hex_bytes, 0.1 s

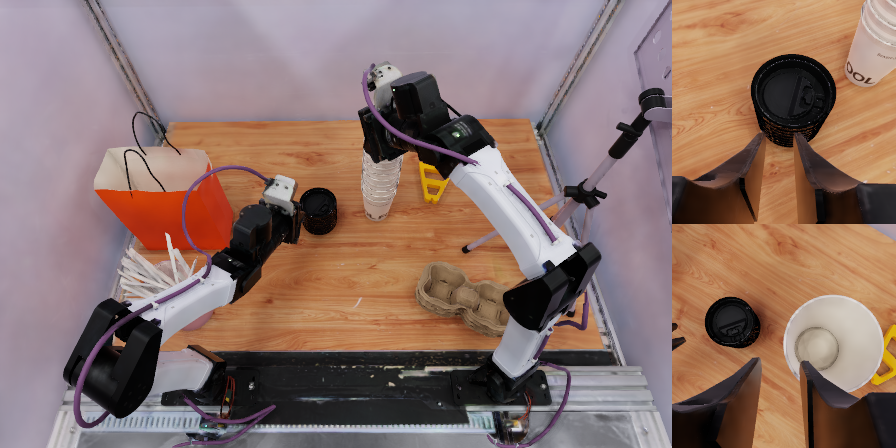R 64 626 569, -45 56 69, 84 0 54, 27. L -104 792 513, 39 29 88, 92 -3 -39, 20. Camera 945, -2 85 52, 100 2 0

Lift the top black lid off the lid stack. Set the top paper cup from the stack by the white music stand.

7F9803801800800800B107F580280B800800800C2A
